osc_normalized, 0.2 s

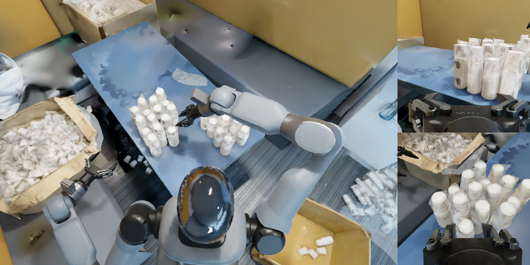R 454 139 241, 11 62 -78, 99 -16 0, 48. L 297 456 132, 89 -35 -29, -37 -93 1, 103. Camera -92 12 1170, 47 3 -88, 8 -100 1

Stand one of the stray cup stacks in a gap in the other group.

[-0.014, 0.023, -0.022, -0.011, 0.007, -0.003, 0.10, 0.000, 0.000, 0.000, 0.000, 0.000, 0.000, -1.00]
